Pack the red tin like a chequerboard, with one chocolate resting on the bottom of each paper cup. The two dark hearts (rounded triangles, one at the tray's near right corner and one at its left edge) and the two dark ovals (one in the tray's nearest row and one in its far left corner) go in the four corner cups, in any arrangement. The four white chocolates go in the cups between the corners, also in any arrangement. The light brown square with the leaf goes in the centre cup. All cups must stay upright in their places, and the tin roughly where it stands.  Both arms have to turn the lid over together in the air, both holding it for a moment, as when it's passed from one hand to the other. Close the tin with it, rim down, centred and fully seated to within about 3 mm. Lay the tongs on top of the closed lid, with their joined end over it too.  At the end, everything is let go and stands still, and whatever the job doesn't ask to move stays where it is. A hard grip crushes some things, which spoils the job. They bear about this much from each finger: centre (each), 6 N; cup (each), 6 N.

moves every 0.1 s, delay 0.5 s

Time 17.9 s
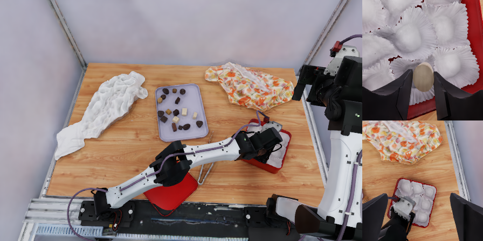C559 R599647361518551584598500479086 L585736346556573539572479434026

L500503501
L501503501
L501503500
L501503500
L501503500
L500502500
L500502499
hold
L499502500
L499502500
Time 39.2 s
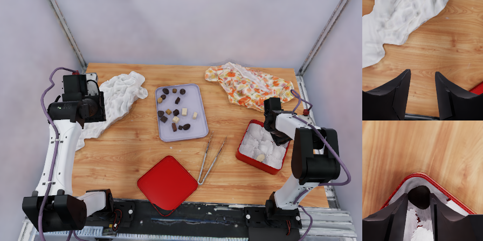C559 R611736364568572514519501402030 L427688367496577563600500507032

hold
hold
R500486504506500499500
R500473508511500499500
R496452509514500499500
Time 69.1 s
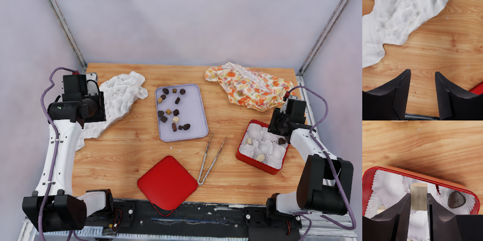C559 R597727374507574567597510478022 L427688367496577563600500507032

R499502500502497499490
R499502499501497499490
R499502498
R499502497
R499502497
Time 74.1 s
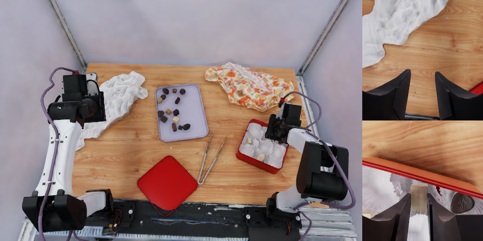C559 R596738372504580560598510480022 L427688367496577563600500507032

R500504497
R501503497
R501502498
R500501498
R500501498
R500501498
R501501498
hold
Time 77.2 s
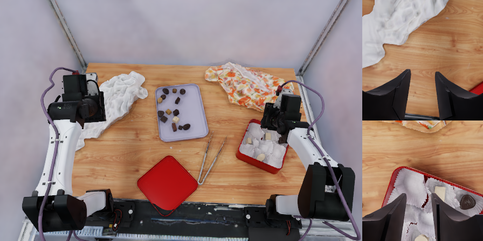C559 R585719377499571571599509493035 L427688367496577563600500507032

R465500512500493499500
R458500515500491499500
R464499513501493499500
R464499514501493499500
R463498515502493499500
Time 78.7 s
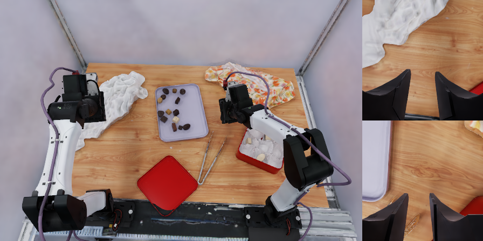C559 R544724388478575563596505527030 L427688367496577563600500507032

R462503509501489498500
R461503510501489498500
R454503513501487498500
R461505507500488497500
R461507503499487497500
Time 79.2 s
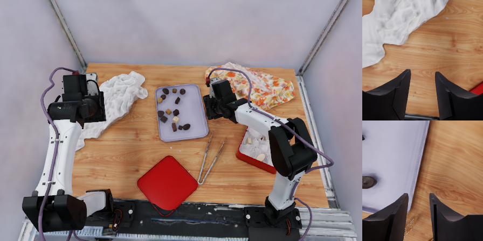C559 R528725394472574561592504538030 L427688367496577563600500507032

R462507503498487497500
R455506507499486497500
R461507503499488497500
R461509499498487497500
R463510498497487497500
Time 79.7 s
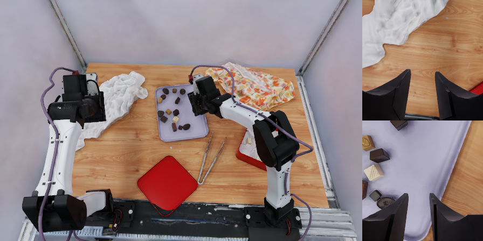C559 R515727399466573560588502548030 L427688367496577563600500507032

R461506503498487497500
R464507501498487497500
R475508495497490497500
R480508493497491497500
R482507494497492497500
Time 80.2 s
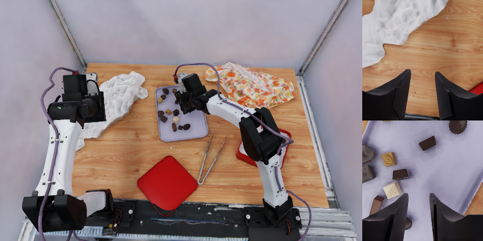C559 R501728404460573556582500558030 L427688367496577563600500507032

R481505496498492498500
R482506495498492498500
R485507492497493498500
R485506493497493498500
R485505494498493498500
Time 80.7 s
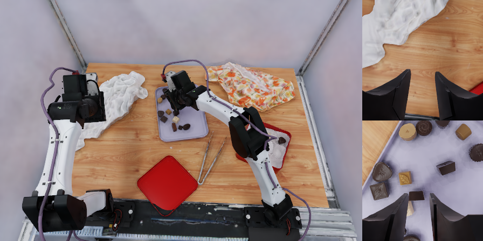C559 R492729407457573553577499564030 L427688367496577563600500507032

R485505494498493498500
R488506492498494498500
R491506491498495498500
R493505490497496498500
R494504491498496499500
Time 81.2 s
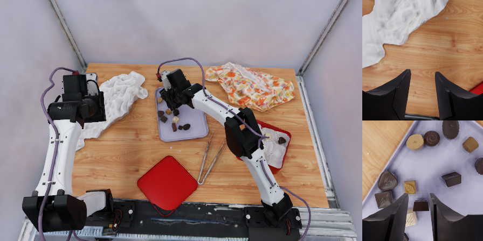C559 R487730409455573551574498567030 L427688367496577563600500507032

R494504492498496499500
R494504492498496499500
R495504493498496499500
R496503495499497499500
R498502497
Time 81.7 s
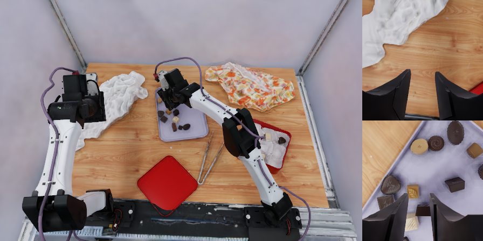C559 R486730409455574550573498569030 L427688367496577563600500507032

hold
hold
hold
R501499501
hold
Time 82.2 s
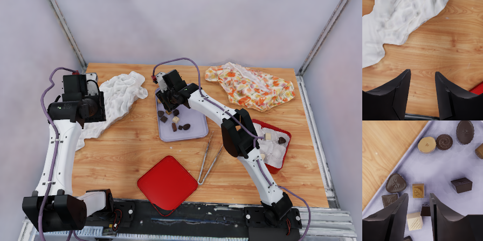C559 R484731407454575547570498572030 L427688367496577563600500507032

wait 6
R501507500499501500500
R502513500498501499500
R502515500
R502518500497501498500
R502521499497501498500
R502523499496501498500
R502519499497501498500
R502516499498501498500
R502515500
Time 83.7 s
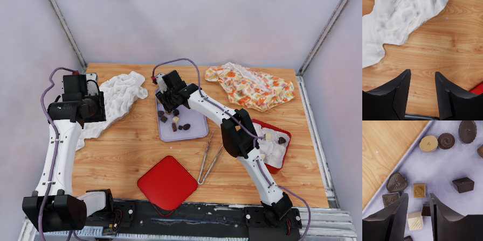C559 R484732407454575547570498572030 L427688367496577563600500507032

R502513500498501499500
R502514500
R502516499497501498500
R502514499
R502512500
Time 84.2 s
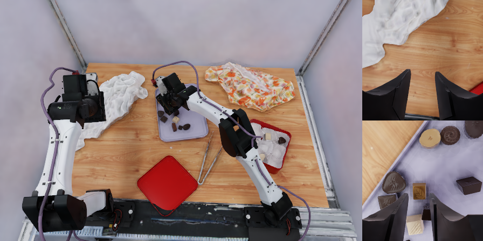C559 R485737406455577545570499572030 L427688367496577563600500507032

R501508500
R501504501
R501503501
R501503501
R501502500
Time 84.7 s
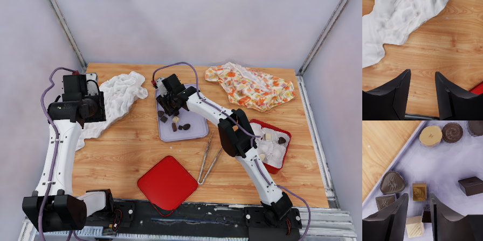C559 R485739406456578544570499572030 L427688367496577563600500507032

hold
hold
hold
hold
hold
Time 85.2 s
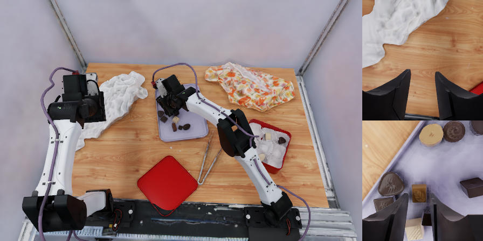C559 R485741406456579543570499572030 L427688367496577563600500507032

hold
R501500501500500501480
R501500501500500501480
R500500500500500501485
R499500499500500500491
R499500499500500500491
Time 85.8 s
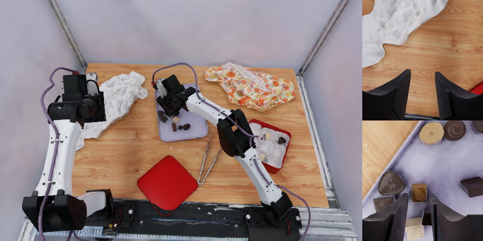C559 R485741406457579543570499572030 L427688367496577563600500507032

R500500500501500500491
R500487502502500502490
R499475502504500503490
R497457504507500506490
R495439504509500508490
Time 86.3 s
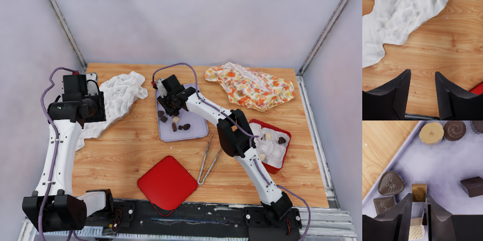C559 R485741406457579543570499572018 L427688367496577563600500507032

R507428501510498508490
R518421497511497508490
R531433490509495506490
R538447490508494504490
R541463491506493502490
R531476493505493501490
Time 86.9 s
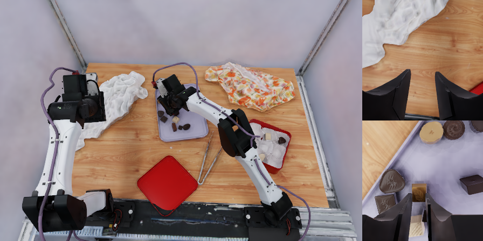C559 R485736406455578545570499572018 L427688367496577563600500507032

R529481490504492500490
R530480487505491500490
R536478483505490500490
R529474488506491501490
R530472491507491501490
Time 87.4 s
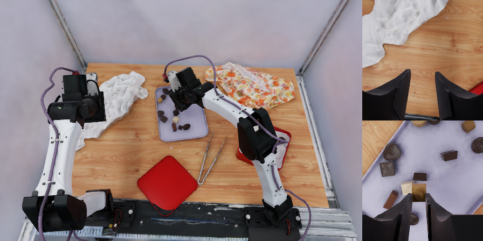C559 R500722400453576545568499573018 L427688367496577563600500507032

R531477489506491501490
R537485482504490499490
R531486485504491500490
R531484486504491500490
R532486483503490499490
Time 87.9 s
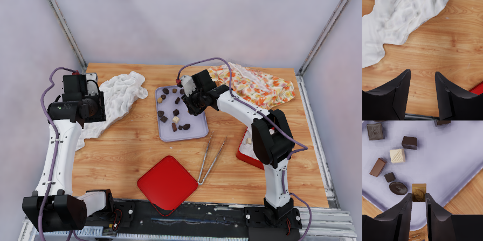C559 R512721395452577542564498577018 L427688367496577563600500507032

R537490478502489498490
R532490480502491498490
R533491479501491498490
R533492477501490498490
R539494474500489498490
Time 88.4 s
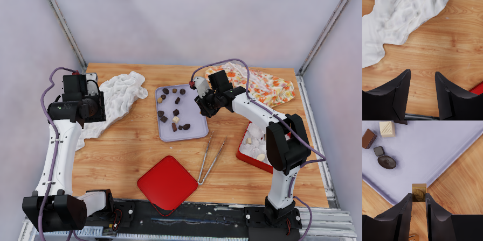C559 R525719390451577540560497580018 L427688367496577563600500507032

R533495477500490498490
R533494477500490498490
R533495475500489498490
R538498471499489498490
R531496474499490499490
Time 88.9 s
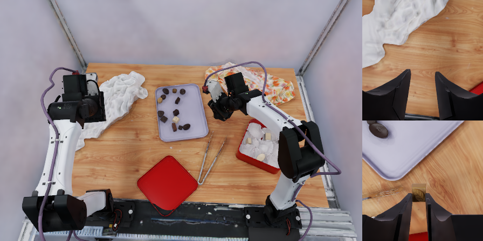C559 R540719384451579537555495583018 L427688367496577563600500507032

R531496474499490499490
R530497473499488499490
R535499469498488498490
R529498472498489499490
R529498472498489499490
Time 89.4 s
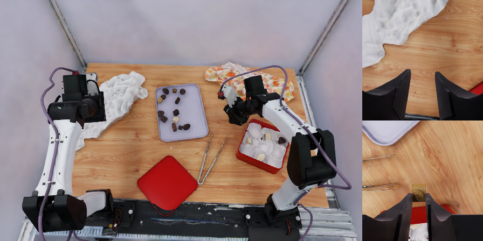C559 R555718378452581535552494585018 L427688367496577563600500507032

R529498470498488499490
R534499468497488499490
R527499470497490500490
R525503471497489500490
R521507472498488501490
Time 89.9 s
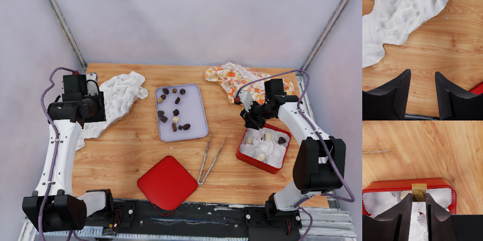C559 R569718373454583532547492588018 L427688367496577563600500507032

R520510472498488501490
R518510474497490501490
R508512479498491502490
R499514483498492503490
R494517485497494504490
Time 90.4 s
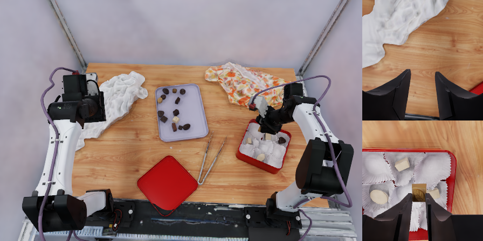C559 R583719367455585528540492591018 L427688367496577563600500507032

R494515489497495504490
R494513492498496504490
R495513494499497504490
R495513493499497504490
R495513494499497504490
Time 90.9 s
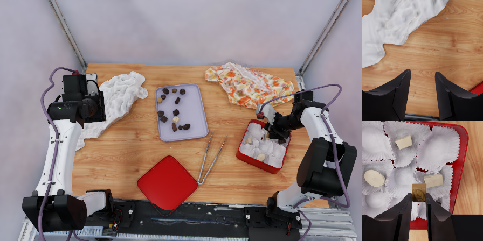C559 R589724362455586524535492593018 L427688367496577563600500507032

R495511494499497504490
R494508494498497504490
R493505494498498504490
R493503494498498504490
R493503494498498504490
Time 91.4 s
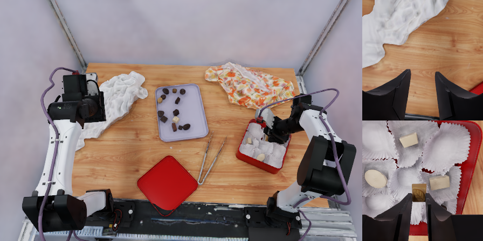C559 R590728361455586524534492594018 L427688367496577563600500507032

R493503493498498504490
R494503493498498504490
R495503494498498503490
R497501496
R498500497
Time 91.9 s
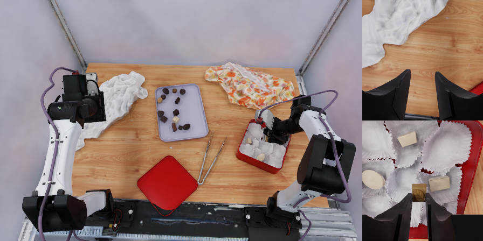C559 R590729361455586524534492594018 L427688367496577563600500507032

R499500497
R500500497
R500500498
hold
hold
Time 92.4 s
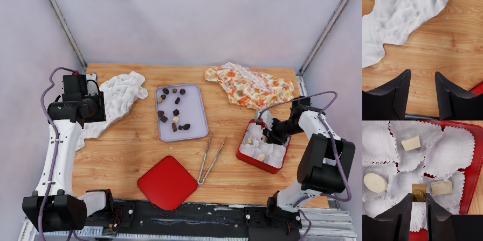C559 R588730361452585523532493594018 L427688367496577563600500507032

hold
hold
R500508497497500501490
R500515495494501501490
R500517494493501502490
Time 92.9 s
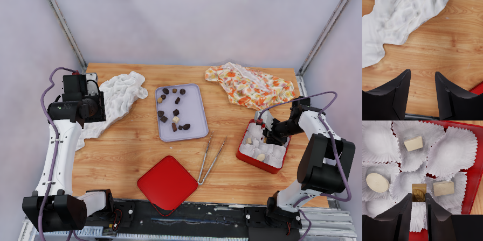C559 R588730360451585522532494595018 L427688367496577563600500507032

R499517494492500502490
R500514496494500501490
R500511497495500501490
R500508498496500501490
R500507498497500501490
R500508498497500501490
R500507498497500500490
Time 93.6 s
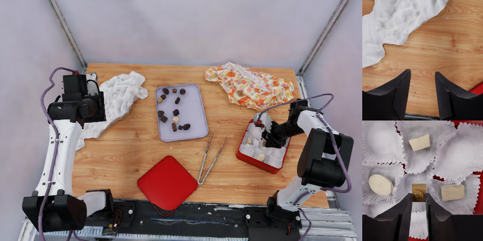C559 R588735358449585515532503595018 L427688367496577563600500507032

R500506499
R500505499498500500490
R500504500
R500503500
R500502500
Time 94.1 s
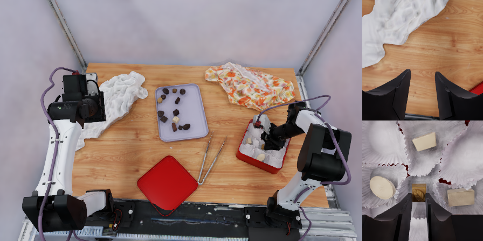C559 R587739357448585511533508594018 L427688367496577563600500507032

hold
hold
R500501501499500500514
R500501501499500500506
hold
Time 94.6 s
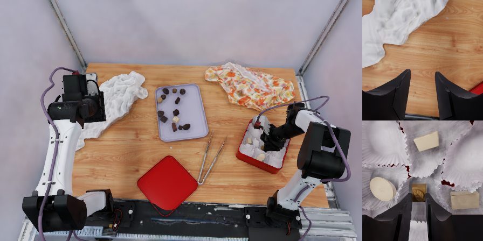C559 R587740356448585510532509594018 L427688367496577563600500507032

hold
R501498502
R501498502
R501498502
R502485506507500498500
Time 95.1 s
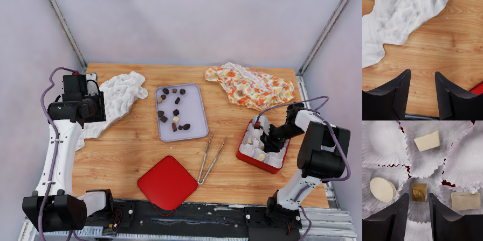C559 R587740356447585509532510594024 L427688367496577563600500507032

R503471510512500496500
R503450512515500496500
R503432513516500495500
R489440513512497496520
R473457510506494497520
R461477504500492498514
R455490504498492497500
R458494508499493496500
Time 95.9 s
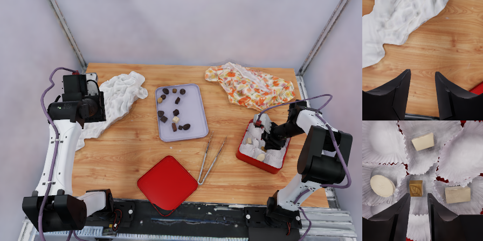C559 R588730359450585518533499595024 L427688367496577563600500507032

R460498511500494495500
R471500512501496496500
R471502514502496496500
R469502517503496496500
R461501521505494495500
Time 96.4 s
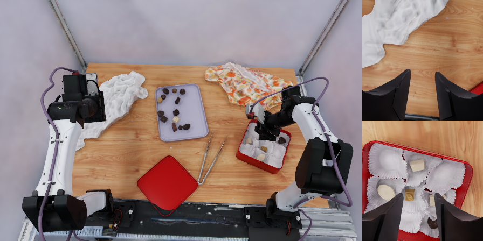C559 R574719363449585516521494598044 L427688367496577563600500507032

R468501520505495496500
R468502520505495496500
R468503521505496496500
R460505523505494496500
R466504519505495497500
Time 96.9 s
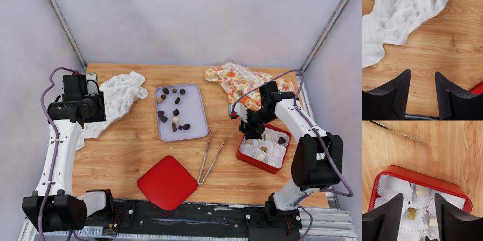C559 R560720365451587507510497599044 L427688367496577563600500507032

R466506519505495497500
R466506520506495497500
R459507522506493497500
R465506519506494497500
R465507518506494497500
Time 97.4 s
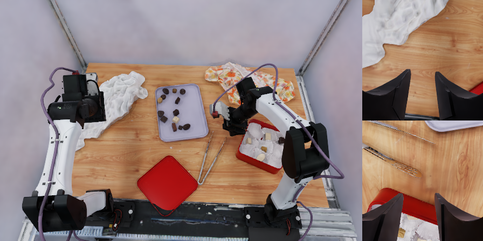C559 R546723369453588502499497600044 L427688367496577563600500507032

R465506519506494497500
R458506521506493498500
R465506516505494498500
R466508513503494497500
R468507512503494496500
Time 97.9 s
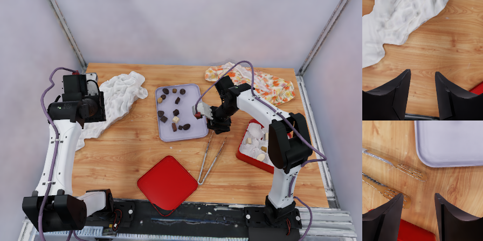C559 R533726373455589498489497599044 L427688367496577563600500507032

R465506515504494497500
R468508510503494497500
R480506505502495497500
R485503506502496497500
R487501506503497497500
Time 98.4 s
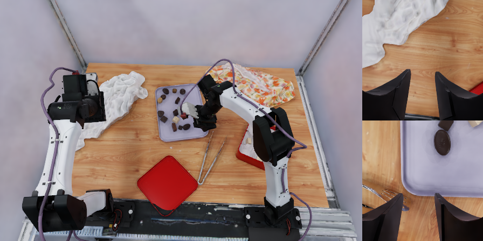C559 R519729379457590496479494598044 L427688367496577563600500507032

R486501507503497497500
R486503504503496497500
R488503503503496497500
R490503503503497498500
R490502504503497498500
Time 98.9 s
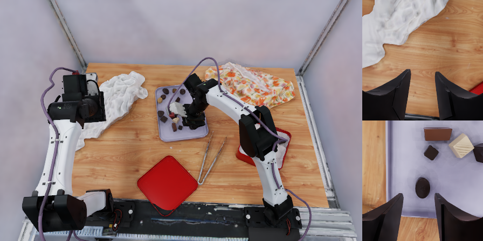C559 R510732382458591494474495596044 L427688367496577563600500507032

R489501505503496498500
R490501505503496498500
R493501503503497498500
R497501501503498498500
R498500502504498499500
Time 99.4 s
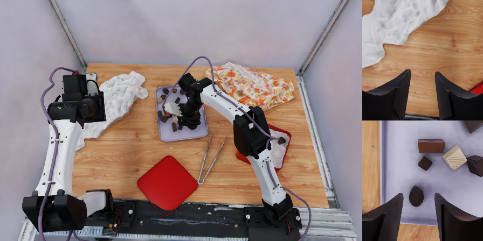C559 R506733383459591493471495596044 L427688367496577563600500507032

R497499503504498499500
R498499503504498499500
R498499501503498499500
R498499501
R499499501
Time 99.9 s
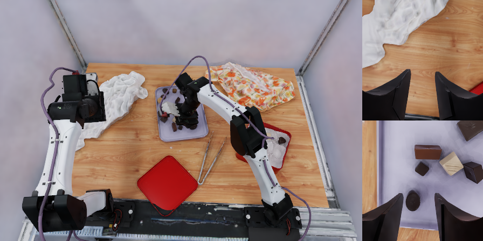C559 R504733384460591492470495595044 L427688367496577563600500507032

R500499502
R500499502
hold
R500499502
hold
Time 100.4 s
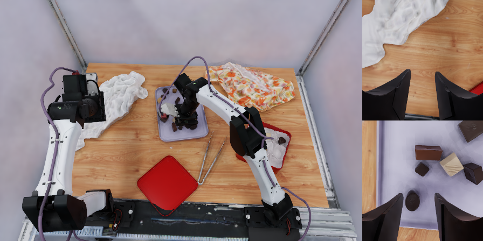C559 R504734383462592493468494594044 L427688367496577563600500507032

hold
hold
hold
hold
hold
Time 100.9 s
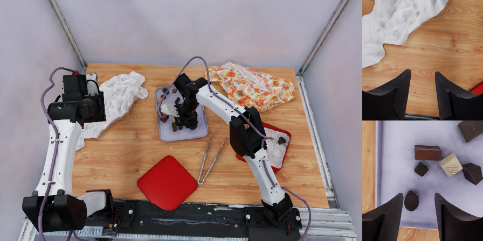C559 R504734384462592493467493594044 L427688367496577563600500507032

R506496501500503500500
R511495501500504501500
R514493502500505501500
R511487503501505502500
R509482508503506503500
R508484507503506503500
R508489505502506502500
